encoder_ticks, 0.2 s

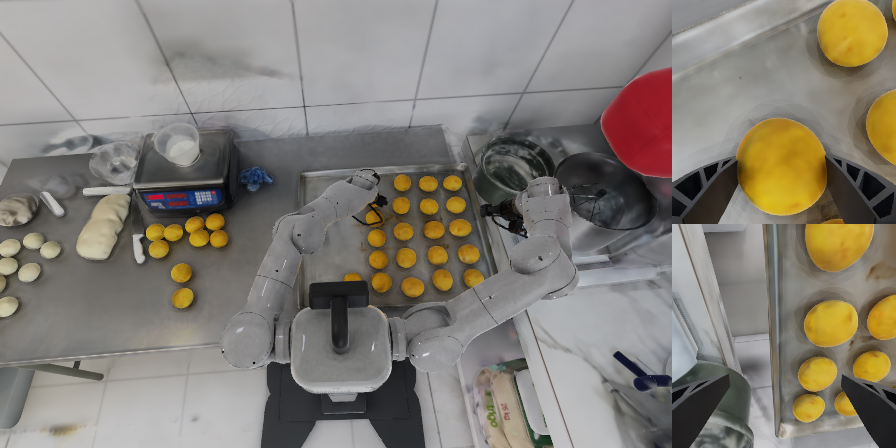R joints -123 37 76 -68 -68 -38 -39, 451 -544 134, 34 14 -93, -1 99 15, 89. L joints 173 109 -126 -38 -155 35 13, 596 -143 27, 41 -23 -88, -50 -86 0, 68. Camera -164 -6 1200, 49 1 -87, -3 -100 -2
650,2470,2913,1278,1270,1620,1604,89,4011,3293,619,1610,283,2447,2191,68

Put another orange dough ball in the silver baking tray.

650,2470,2913,1278,1270,1620,1604,89,4022,3296,622,1618,286,2445,2189,82
